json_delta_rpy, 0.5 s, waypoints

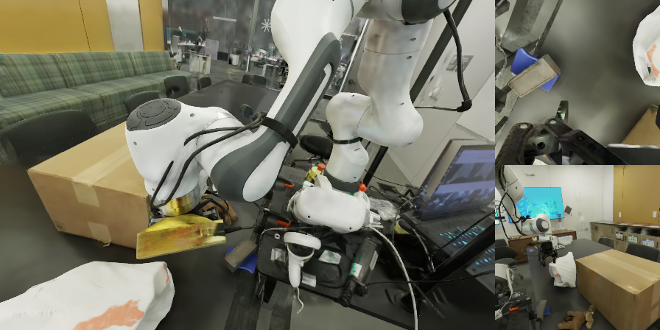R 364 369 243, -4 -19 -98, 86 49 -13, 87. Camera 205 647 678, 16 -83 -53, -95 -28 16

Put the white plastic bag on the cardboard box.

{"arm": {"position": {"x": 88.9, "y": 120.4, "z": 23.8}, "rotation": {"roll": 9.3, "pitch": -1.7, "yaw": 36.0}}}
